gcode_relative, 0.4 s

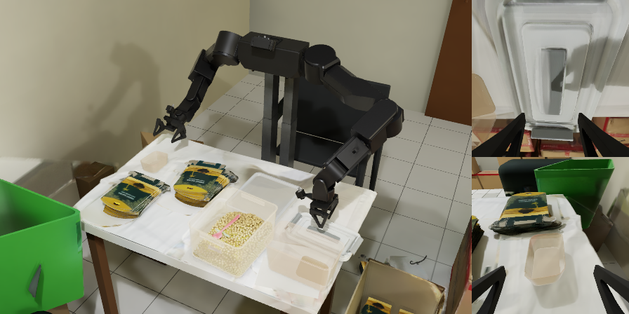R 240 -397 109, 95 -8 -32, -9 -100 0, 99. L 397 399 79, 6 13 -99, -100 8 -5, 59. Camera 1718 748 1263, -73 -39 -56, -47 88 0

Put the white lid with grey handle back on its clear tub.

T1 G91 G1 X0.0 Y0.0 Z0.0 A0.0 B0.0 C0.0 S100.0
T2 G91 G1 X-1.4 Y0.5 Z-10.3 A0.1 B0.6 C-1.1 S60.0
